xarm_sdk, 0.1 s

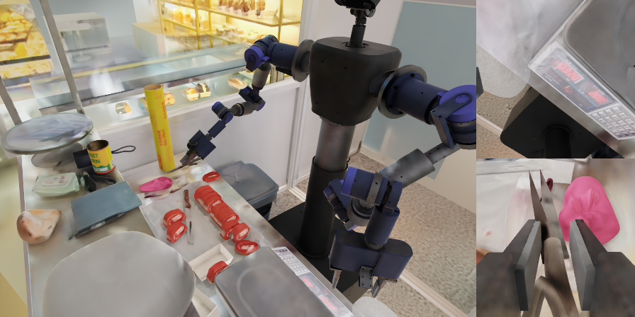R 472 -452 136, 81 -7 -59, -9 -100 1, 18. L 417 476 265, 3 0 -100, 68 -74 2, 90. Camera 897 658 948, -46 -68 -56, -83 56 0
right.set_servo_cartesian([472.0, -451.8, 135.7, 179.4, -54.0, -4.4])
right.set_gripper_position(167)
left.set_servo_cartesian([416.9, 475.7, 265.0, 178.9, -1.0, 42.7])
left.set_gripper_position(846)

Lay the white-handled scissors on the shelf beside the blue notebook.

right.set_servo_cartesian([500.1, -417.9, 168.6, 180.2, -54.4, -4.7])
right.set_gripper_position(1)
left.set_servo_cartesian([416.9, 475.7, 265.0, 178.9, -1.2, 42.6])
